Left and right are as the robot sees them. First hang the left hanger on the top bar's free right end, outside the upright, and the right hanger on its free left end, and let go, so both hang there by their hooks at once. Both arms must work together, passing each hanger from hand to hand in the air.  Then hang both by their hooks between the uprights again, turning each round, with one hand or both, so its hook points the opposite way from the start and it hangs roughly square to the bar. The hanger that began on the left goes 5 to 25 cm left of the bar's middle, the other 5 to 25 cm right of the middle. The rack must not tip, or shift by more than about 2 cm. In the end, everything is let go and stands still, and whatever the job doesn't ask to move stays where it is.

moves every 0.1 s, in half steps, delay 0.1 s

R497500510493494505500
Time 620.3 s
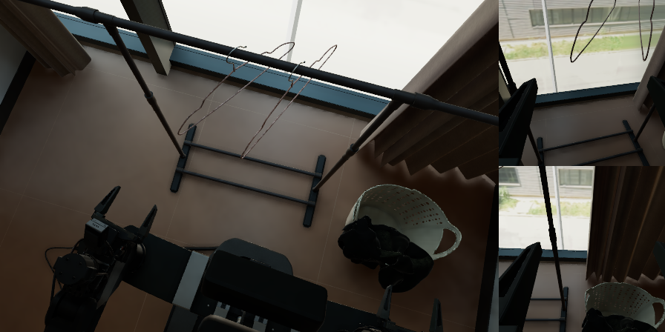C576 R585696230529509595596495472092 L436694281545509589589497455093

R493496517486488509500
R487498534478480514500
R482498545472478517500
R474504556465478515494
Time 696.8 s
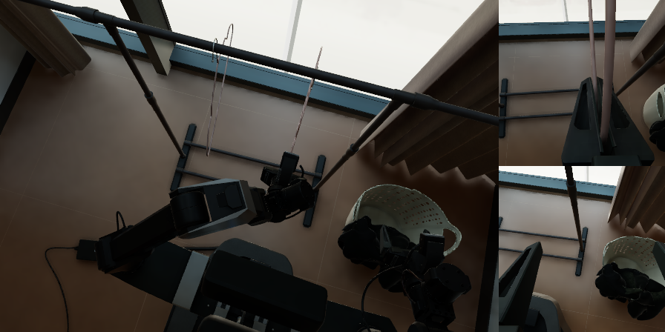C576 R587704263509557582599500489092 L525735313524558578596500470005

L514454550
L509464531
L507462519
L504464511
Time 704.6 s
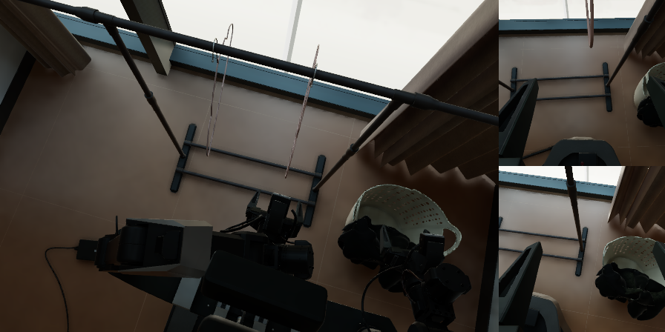C576 R587704263509557582599500489092 L516705282524558578596500471092

hold
hold
hold
hold
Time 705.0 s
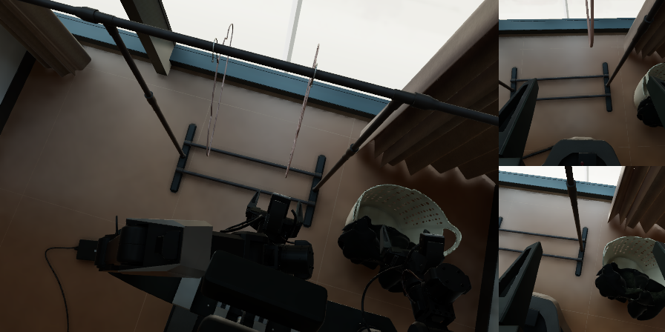C576 R587704263509557582599500489092 L516705282524558578596500471092

done
